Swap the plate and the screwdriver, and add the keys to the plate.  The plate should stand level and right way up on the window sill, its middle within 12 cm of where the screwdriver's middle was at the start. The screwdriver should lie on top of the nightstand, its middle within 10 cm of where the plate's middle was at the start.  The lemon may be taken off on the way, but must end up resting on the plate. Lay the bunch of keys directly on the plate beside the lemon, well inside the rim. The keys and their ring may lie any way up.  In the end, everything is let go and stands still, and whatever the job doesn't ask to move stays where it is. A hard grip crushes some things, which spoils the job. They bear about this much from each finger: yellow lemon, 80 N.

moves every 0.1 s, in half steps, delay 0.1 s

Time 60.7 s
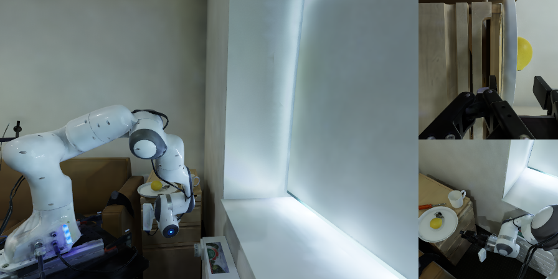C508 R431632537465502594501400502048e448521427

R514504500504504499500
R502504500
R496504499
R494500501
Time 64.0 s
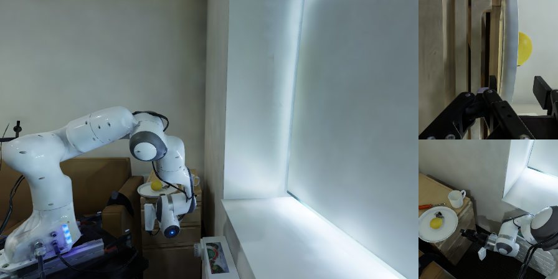C508 R429632541464501593500400501048e447523429

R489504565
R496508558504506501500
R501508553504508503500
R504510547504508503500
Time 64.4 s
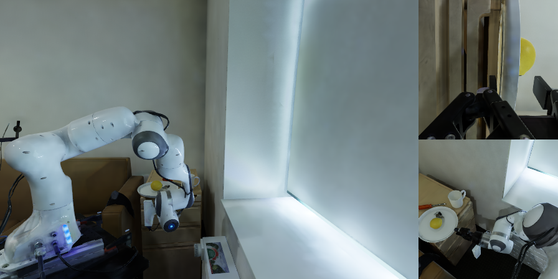C508 R426631547463502593499400502048e447523433

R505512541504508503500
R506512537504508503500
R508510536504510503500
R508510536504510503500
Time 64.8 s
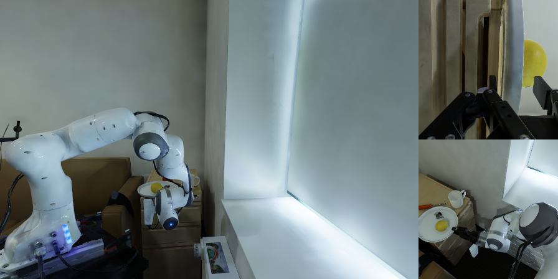C508 R425631551463502593500400502048e447524436

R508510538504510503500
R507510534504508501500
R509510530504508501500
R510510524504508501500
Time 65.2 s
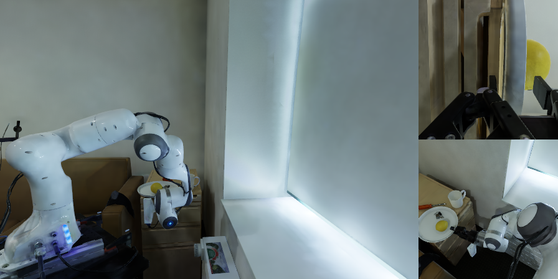C508 R424632553463502593500400502048e446524437

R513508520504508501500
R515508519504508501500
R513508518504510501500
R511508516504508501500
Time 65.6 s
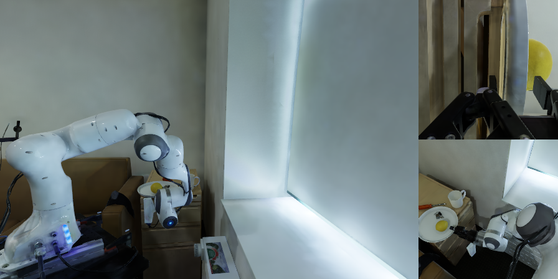C508 R425632555464501593500400502048e446526437

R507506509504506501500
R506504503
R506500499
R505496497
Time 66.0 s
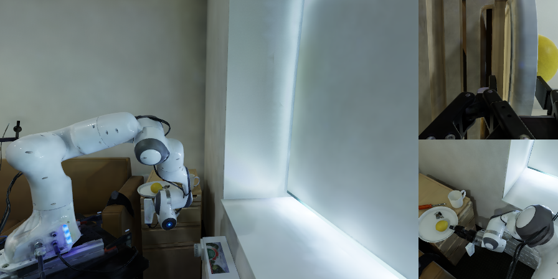C508 R425633556466500594501400500048e447528437

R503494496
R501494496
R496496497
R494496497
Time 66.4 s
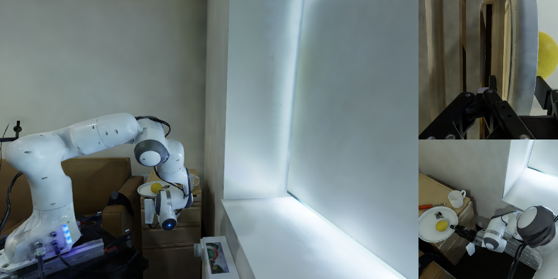C508 R426633556467500594501400500048e447529436

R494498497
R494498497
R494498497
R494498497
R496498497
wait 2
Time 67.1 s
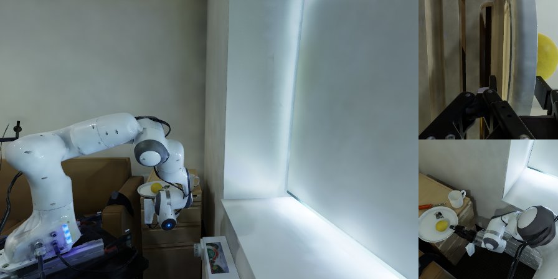C508 R425633556466500594501400500048e447528436

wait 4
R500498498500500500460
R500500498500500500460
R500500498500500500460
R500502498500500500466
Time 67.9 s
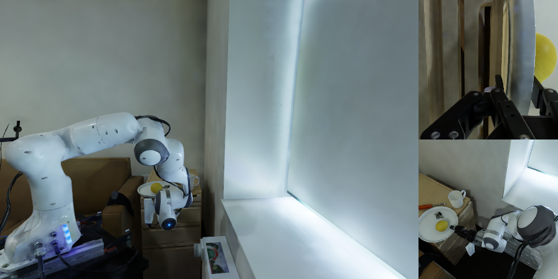C508 R425632556466500594500400500023e447528436

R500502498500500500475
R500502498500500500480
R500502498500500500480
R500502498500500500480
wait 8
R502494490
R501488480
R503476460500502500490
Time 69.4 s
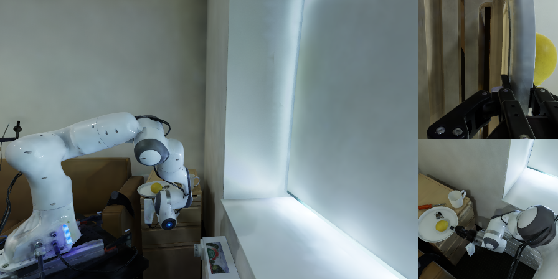C508 R425633555466500594500400500021e447527436

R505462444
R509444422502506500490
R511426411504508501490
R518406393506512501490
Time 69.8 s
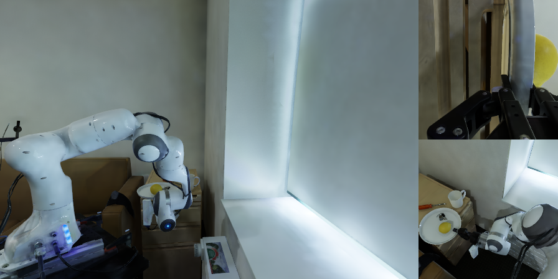C508 R427632545468504595500400504020e447522430

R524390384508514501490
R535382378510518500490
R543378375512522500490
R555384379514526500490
